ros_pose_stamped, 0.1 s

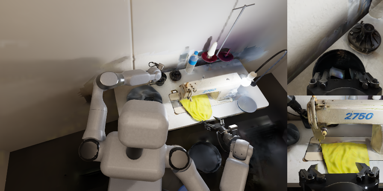R 296 -457 922, 77 29 -58, 35 -94 0, 88. L 670 -149 814, 49 -26 -83, -47 -88 0, 44. Camera -149 -35 1943, 50 2 -87, 8 -100 3
right_pose: {position: {x: 0.2961, y: -0.4575, z: 0.9219}, orientation: {x: -0.873, y: -0.160, z: -0.453, w: 0.080}}
right_gripper: {position: 0.0878}
left_pose: {position: {x: 0.6702, y: -0.1487, z: 0.8137}, orientation: {x: 0.928, y: -0.230, z: 0.283, w: 0.071}}
left_gripper: {position: 0.0441}

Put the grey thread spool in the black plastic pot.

left_pose: {position: {x: 0.6611, y: -0.1440, z: 0.8258}, orientation: {x: 0.929, y: -0.231, z: 0.282, w: 0.070}}
left_gripper: {position: 0.0444}
